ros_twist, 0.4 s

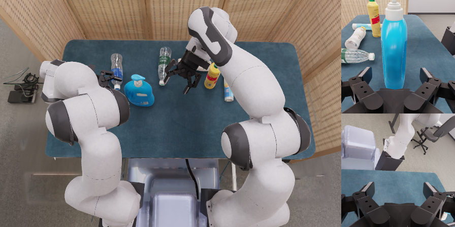R 450 39 312, -71 43 -55, 19 88 44, 85. L 489 308 164, 0 -90 -43, -100 0 0, 85. Camera 57 32 1156, 31 2 -95, 9 -100 1

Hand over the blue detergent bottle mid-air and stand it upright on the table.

right_twist: {linear: {x: 0.000, y: 0.000, z: 0.000}, angular: {x: 0.00, y: 0.00, z: 0.00}}
right_gripper: {position: 0.085}
left_twist: {linear: {x: -0.001, y: 0.061, z: 0.057}, angular: {x: 0.00, y: 0.00, z: 0.00}}
left_gripper: {position: 0.085}
